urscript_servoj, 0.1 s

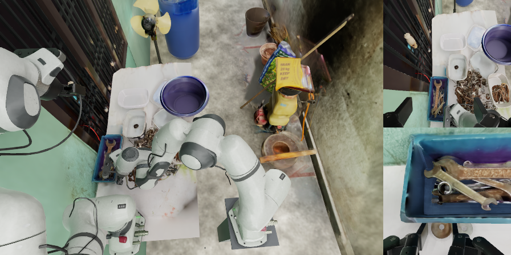R joints 44 44 21 -111 -35 174 6, 240 358 25, 5 43 -90, 99 -11 0, 38. L joints 4 -50 3 -122 0 98 8, 344 350 616, 45 -1 -89, -4 -100 -1, 88. Camera -141 -42 1197, 49 -2 -87, -7 -100 -2
servoj([0.7699, 0.7683, 0.3748, -1.9346, -0.6034, 3.0441, 0.1037]) # right
rq_move(144) # right
servoj([0.0711, -0.8763, 0.0513, -2.1245, -0.0025, 1.7059, 0.1353]) # left
rq_move(0) # left

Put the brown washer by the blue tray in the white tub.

servoj([0.7872, 0.7876, 0.3586, -1.9148, -0.6066, 3.0516, 0.1113]) # right
